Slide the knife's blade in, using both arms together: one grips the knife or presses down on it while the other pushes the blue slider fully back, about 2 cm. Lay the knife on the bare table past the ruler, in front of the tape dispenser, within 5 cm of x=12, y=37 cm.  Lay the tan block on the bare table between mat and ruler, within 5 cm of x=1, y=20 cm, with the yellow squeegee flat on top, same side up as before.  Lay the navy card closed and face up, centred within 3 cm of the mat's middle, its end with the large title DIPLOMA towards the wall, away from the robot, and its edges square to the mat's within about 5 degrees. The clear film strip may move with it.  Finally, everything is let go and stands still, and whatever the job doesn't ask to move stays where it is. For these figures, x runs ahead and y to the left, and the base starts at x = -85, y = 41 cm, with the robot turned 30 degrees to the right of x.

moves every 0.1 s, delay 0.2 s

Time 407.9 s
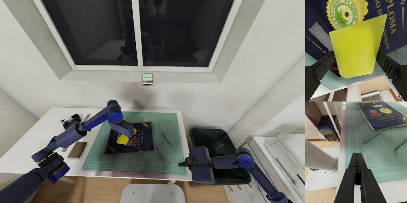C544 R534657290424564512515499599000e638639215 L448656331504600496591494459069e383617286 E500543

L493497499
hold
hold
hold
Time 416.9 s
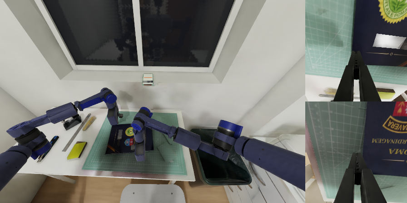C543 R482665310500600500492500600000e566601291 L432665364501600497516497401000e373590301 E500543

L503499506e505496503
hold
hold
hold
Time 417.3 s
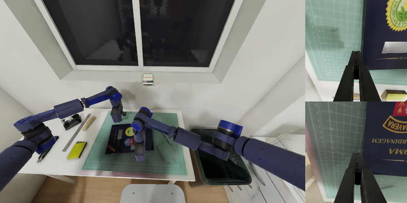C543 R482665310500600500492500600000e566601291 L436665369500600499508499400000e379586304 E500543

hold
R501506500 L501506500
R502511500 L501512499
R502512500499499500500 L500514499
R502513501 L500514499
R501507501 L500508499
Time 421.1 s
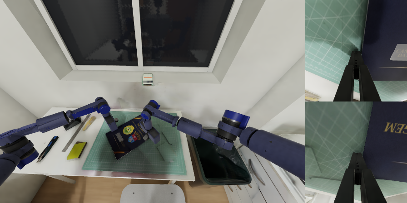C543 R497673337510599508435501576000e569592297 L423674355500600500564500423000e361595294 E500543

R503500508501496499500 L500500493500496500500
R504500512501492499500 L501500489500493500500
R504499513502492499500 L501500488500492500500
R504499513502492499500 L501500488500492500500
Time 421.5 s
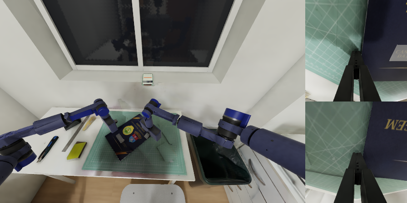C543 R499673341511599510428501570000e569591298 L423674352500600500571500430000e359596292 E500543

R504500514501491499500 L502501487500491500500
R504500513501492499500 L503501487499492500500
R503500512502492499500 L504500488499493500500
R503500512502492499500 L504500487500492500500
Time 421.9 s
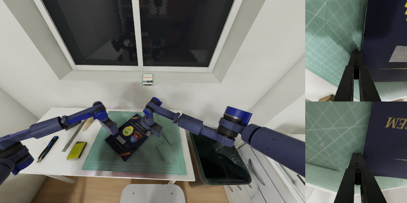C544 R500673347511598514420500559000e570589299 L424674347500600500580500440000e357598290 E500543

R503500512501492499500 L504501487500492500500
R502499512501492499500 L505501487500492500500
R502499511502492500500 L506500487500492500500
R502500510502492500500 L506500488500493500500
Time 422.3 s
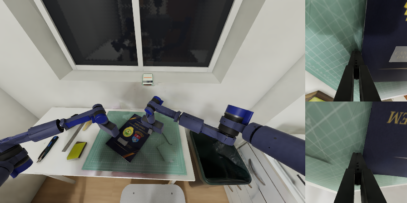C544 R501673352511598518413501549000e570588299 L425674341500600500587500450000e356600288 E500543

R502500507501495499500 L504500492500495500500
R501500506501496499500 L505501492500496500500
R501500507501494500500 L508500490500494500500
R501500508501493500500 L509500489500493500500
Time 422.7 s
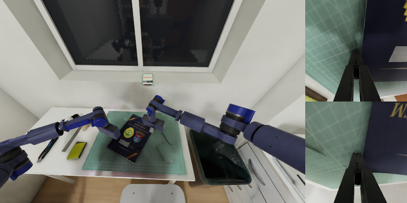C544 R503673356510597521409500540000e572587300 L427674337500600500591500459000e356602287 E500543

R501500508501494500500 L508500490500495500500
R501500507501494500500 L507500489500495500500
R501500507501494499500 L508500489500493500500
R500500507502494499500 L508501489500493500500
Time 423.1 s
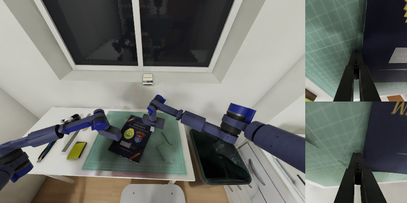C544 R503673359508597523405500531000e572587301 L430674332500600500595500468000e357604286 E500543

R500499507502494500500 L508500490500495500500
R500499506501494500500 L508500490500495500500
R500500506501494500500 L509500490500494500500
R499500506501494500500 L509501489500494500500
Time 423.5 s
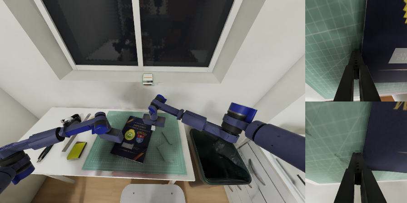C544 R503673362506596526403500522000e573586301 L433674328499600500597501478000e358606285 E500543

R500499506501494500500 L509500489500494500500
R500499506501494500500 L509500490499494500500
R500500505501494500500 L510501490499494500500
R499500505502494500500 L510500490500495500500
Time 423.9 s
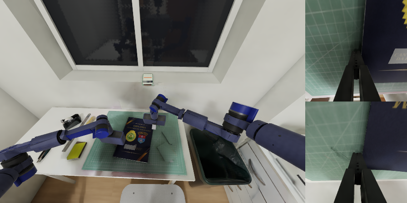C544 R503672365504596528401500513000e575586301 L437674323499600500599501487000e360608284 E500543

R500500505502494500500 L510500490500495500500
R500500503501496500500 L507500494500496500500
R504499501 L498499498
R508498499 L491499499
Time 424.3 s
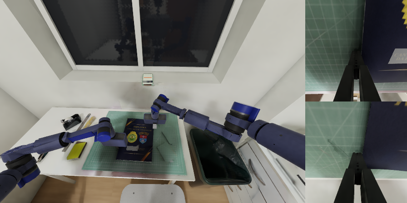C544 R503672367502595531400500505000e577586302 L441674319499600499600501495000e362610284 E500543

R508494500 L494494500
R505490500 L495489501
R504489500 L496488501
R503489501 L496488501
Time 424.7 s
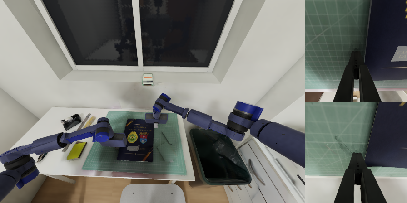C544 R505670367501595531400500503000e580586303 L440672319500600499600500496000e361610284 E500543

R502487501 L497488501
R502486500 L497487500
R502490500 L498490500
R501490500500500500540 L500490500500500500540
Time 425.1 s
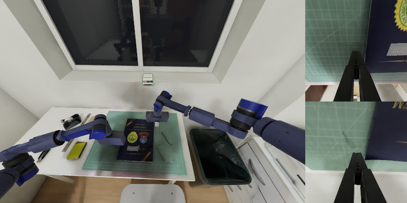C544 R506666367501595531400500503000e582584304 L438667319500600499600500495000e360608285 E500543

R500488500500500500540 L501488500500500500540
R500486500500500500540 L501487500500500500540
R500486500500500500540 L501486500500500500540
R500486501500500500538 L501486500500500500538
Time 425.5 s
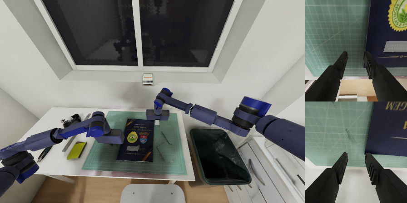C544 R507661367501595531400500503036e583581305 L437662319499600499600500496036e360606286 E500543

R500487500500500500521 L501487500500500500521
R500493500500500500506 L500493500500500500506
L500498500
hold
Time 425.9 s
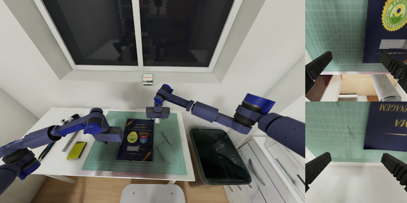C544 R507655367501595531400500503082e584579306 L438657319499600499600501496082e360605287 E500543

hold
hold
hold
hold
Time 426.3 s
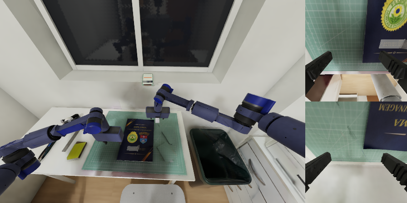C544 R507655367501595531400500503082e584579306 L438656319499600499600501496082e360604288 E500543

hold
hold
hold
hold
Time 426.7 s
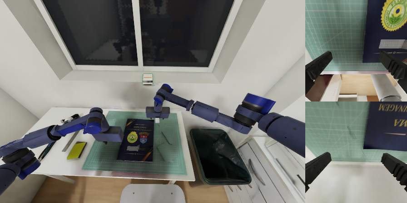C544 R507655367501595531400500503082e584579306 L438656319499600499600501496082e360604288 E500543

hold
hold
hold
hold
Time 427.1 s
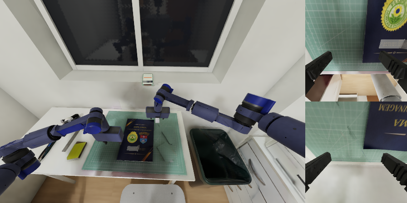C544 R507655367501595531400500503082e584579306 L438656319499600499600501496082e360604288 E500543

done
